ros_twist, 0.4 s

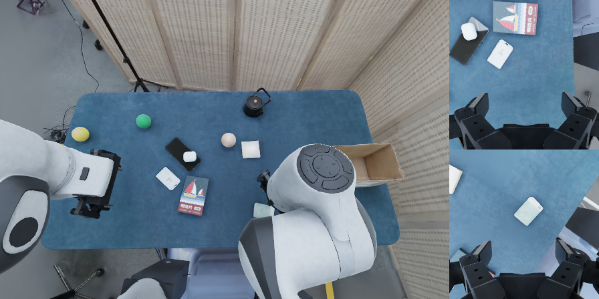R 345 -119 261, -1 -3 -100, -79 -62 2, 75. L 327 294 330, 4 -2 -100, -100 -1 -4, 85. Camera 263 8 833, 36 4 -93, 11 -99 0

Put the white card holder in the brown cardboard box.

right_twist: {linear: {x: 0.029, y: 0.133, z: -0.041}, angular: {x: 0.01, y: -0.01, z: 0.72}}
right_gripper: {position: 0.075}
left_twist: {linear: {x: -0.021, y: 0.056, z: 0.000}, angular: {x: 0.00, y: 0.00, z: 0.00}}
left_gripper: {position: 0.085}
